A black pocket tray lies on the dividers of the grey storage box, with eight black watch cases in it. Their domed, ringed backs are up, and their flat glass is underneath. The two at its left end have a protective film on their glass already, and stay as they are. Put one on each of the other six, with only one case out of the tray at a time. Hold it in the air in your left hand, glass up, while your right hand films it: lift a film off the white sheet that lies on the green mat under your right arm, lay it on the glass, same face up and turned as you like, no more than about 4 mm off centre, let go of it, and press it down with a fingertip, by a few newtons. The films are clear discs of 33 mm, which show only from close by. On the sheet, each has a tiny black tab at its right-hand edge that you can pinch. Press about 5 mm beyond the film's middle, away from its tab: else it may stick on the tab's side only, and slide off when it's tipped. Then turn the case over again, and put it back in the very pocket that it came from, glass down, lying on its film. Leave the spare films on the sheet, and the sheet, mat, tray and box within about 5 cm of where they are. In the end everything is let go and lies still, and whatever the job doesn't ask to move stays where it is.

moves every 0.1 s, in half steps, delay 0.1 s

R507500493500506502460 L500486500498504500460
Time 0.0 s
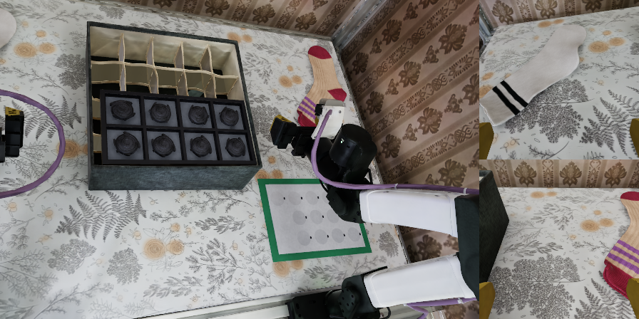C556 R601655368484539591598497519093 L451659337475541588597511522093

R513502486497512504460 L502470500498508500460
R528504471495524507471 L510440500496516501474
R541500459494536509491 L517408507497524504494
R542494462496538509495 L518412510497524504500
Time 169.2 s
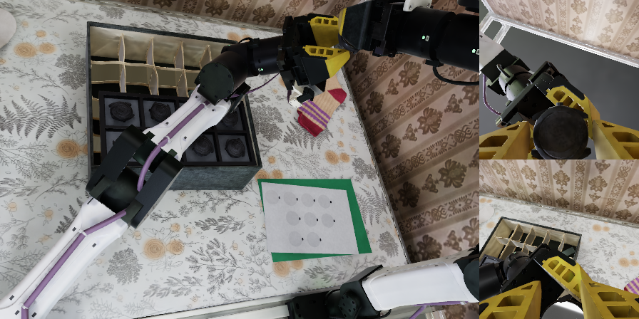C556 R576577357459561568587504549031 L581584350568429483522499597040

R523476468507500504500
R521482467505500503500
R520486473
R516492479502500500500
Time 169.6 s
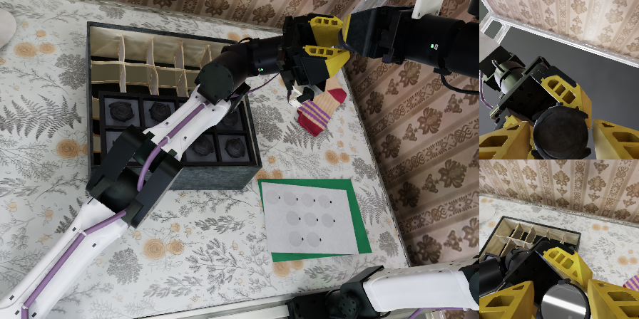C556 R578576354458560569587504549036 L581584350568429483522499597040

R516496481
R516494481
R516492483
R513484486
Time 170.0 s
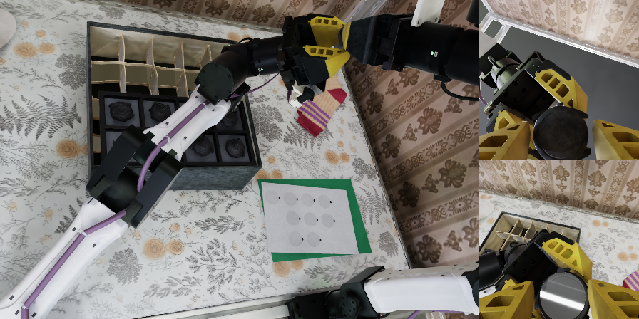C556 R579578352459561568587504549036 L581584350568429483522499597040

R511482488
R510484490
R510484492
R507490495
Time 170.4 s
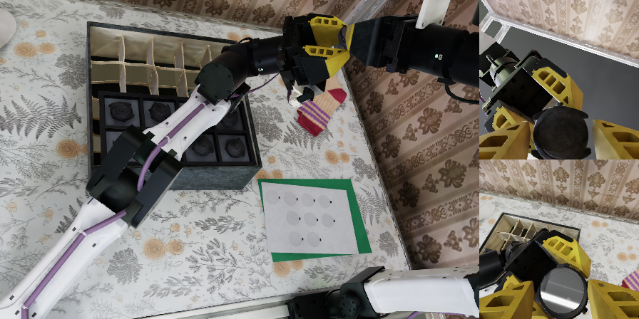C556 R580576351459559569587504549036 L581584350568429483522499597040

R504498499
hold
hold
hold
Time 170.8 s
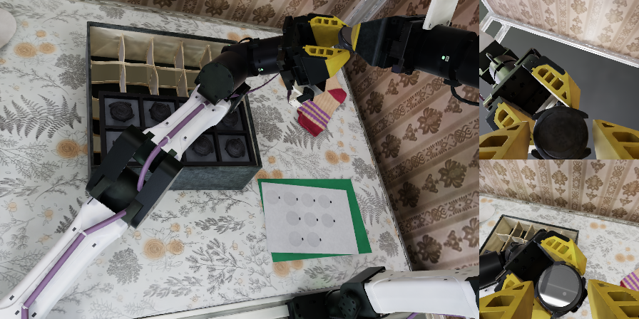C556 R581576351459559570587504548036 L581584350568429483522499597040

R498508500498500498464
R496514497496500497464
R496514497495500497486
R496512497
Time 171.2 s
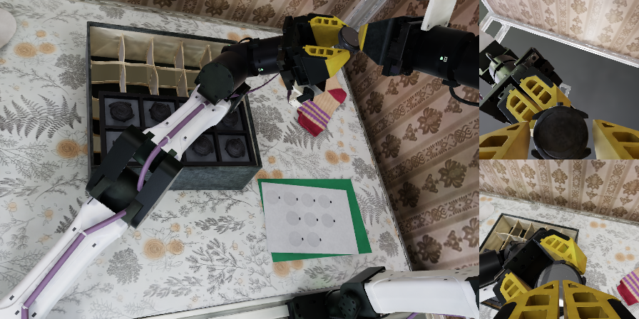C556 R581577351459559569587504549000 L581584350568429483522499597040

R496512497
R497514495495500497500
R497518495495500497500
R499516496
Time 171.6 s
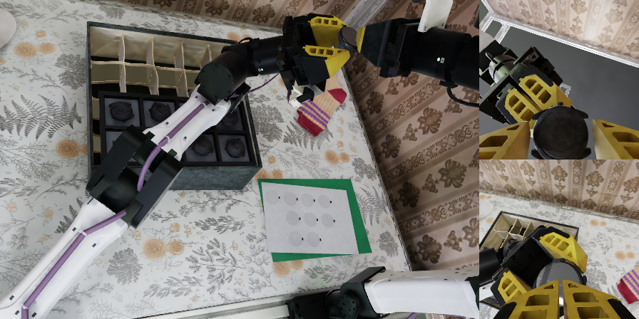C556 R581578351459560569587504548000 L581584350568429483522499597040

R499518496495500497500
R499514496
R499518496495500497500
R499520496493500496500
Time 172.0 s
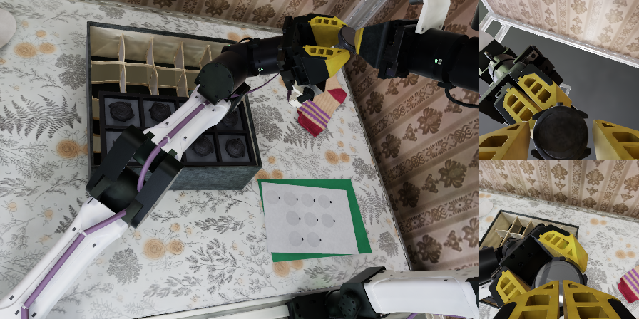C556 R581579351459561568587504548000 L581584350568429483522499597040

R499524496491500496500
R499526496491500494500
R499530496491500494500
R499532496489500494500
R499534496489500494500
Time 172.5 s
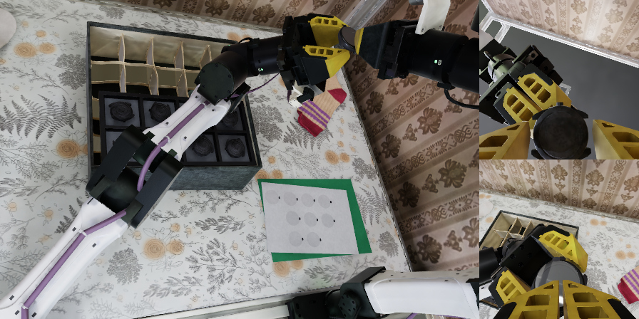C556 R581579351459560569587504548000 L581584350568429483522499597040

R499538496487500493500
R499540496485500493500
R500500500500500500500
hold
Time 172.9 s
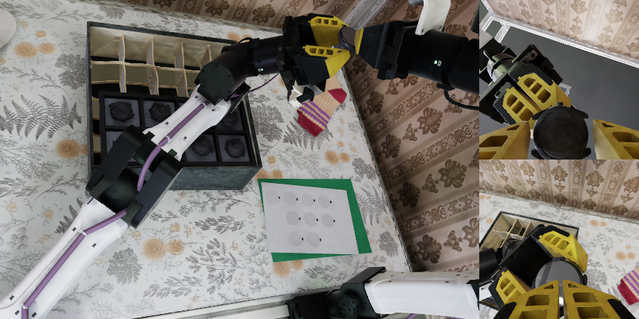C556 R581579351459560569587504548000 L581584350568429483522499597040

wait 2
R500488498
R500474498
R508458491498502500500 L503498507496500501490
R515454489 L504498513491500504490
R537482477489512494540 L507496528482502509490
R558510467482522490540 L510494541471504513490
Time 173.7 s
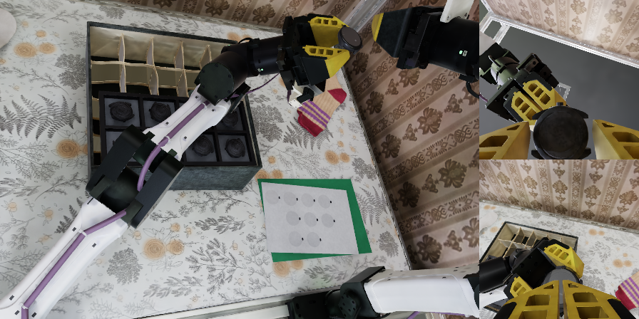C556 R582568349458555572588504548015 L582585351569429485522501597040

R570532457478530489529 L512484551462506517490
R581530451480534490506 L510482563453508519490
R588522446483538493500 L507478567449508520490
R590528447483540495500 L502480572447506520490
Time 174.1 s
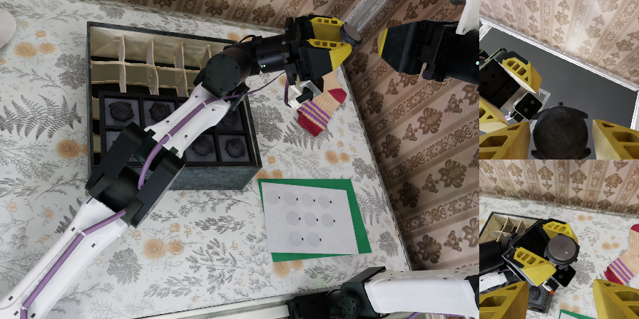C556 R590571345467561572592502539044 L585586357574433494525518595040

R582544455483540495500 L500486571445506522490
R573556462481542494500 L498492569443506519490
R566558468483542495500 L497500567443506519490
R560554473486542497500 L496502562444506517490
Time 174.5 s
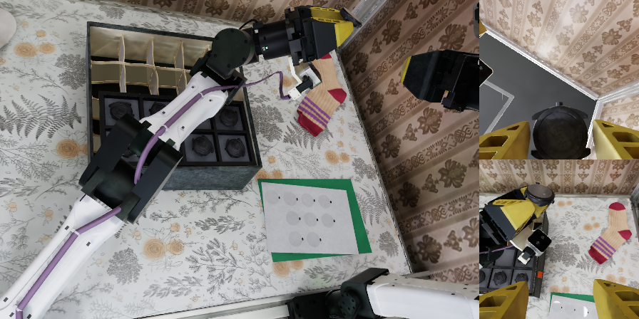C556 R601575338480565573597502524044 L586587367580441508524544587040

R556556476490542498500 L495508558444504517490
R553556478492544500500 L491510555442504517490
R548552483496544501500 L488508549442504515490
R543546488498544502500 L485506544444504513490
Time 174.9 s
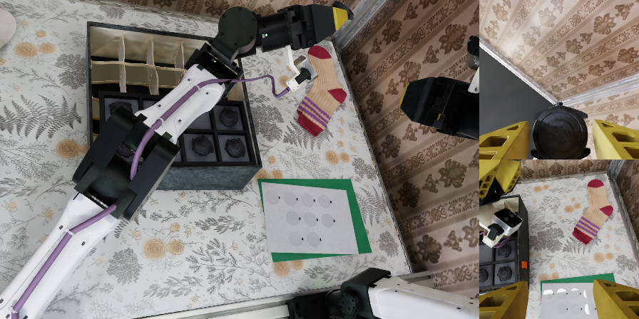C556 R609585333496570571600501504044 L587592377586455523519571568040

R538544493502542502500 L482510539445504511490
R538544495504544503500 L480514537445502511490
R535546497505544503500 L477520532445502511490
R535544497505544503500 L476520528445502511490
